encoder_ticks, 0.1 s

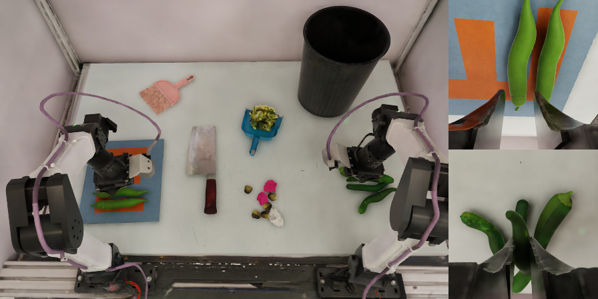R joints -10 94 63 -63 -14 -102, 271 -343 71, -1 26 -97, 100 4 0, 14. L joints 6 87 55 -59 10 89, 240 337 65, 1 -19 -98, -99 -13 1, 30. Camera -174 6 968, 51 3 -86, 2 -100 -2
1939,3121,2768,1335,1884,883,14,2119,3041,2672,1381,2161,3062,30

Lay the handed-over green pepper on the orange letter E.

1941,3118,2773,1330,1884,885,7,2121,3045,2682,1371,2170,3063,33
